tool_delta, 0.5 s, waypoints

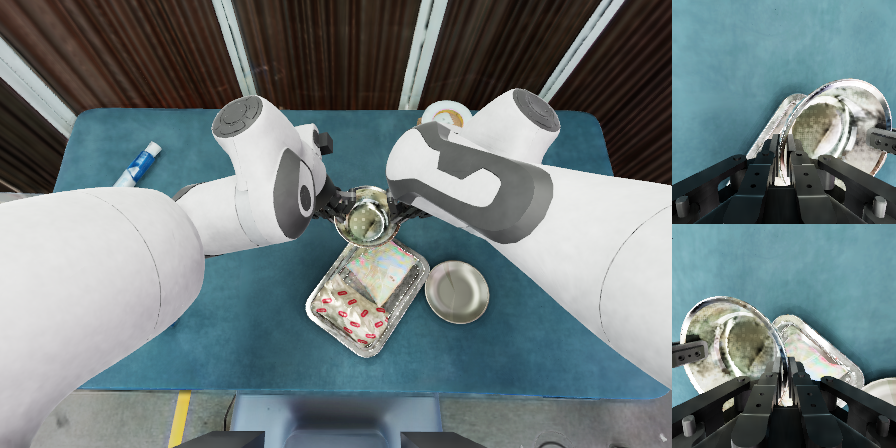R 115 679 288, -35 93 -1, 93 36 2, 6. L -5 683 291, 35 94 0, 94 -35 1, 6. Camera 834, -1 93 37, 100 1 0

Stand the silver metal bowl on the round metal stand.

R505503500500502501494 L499502501500500500540
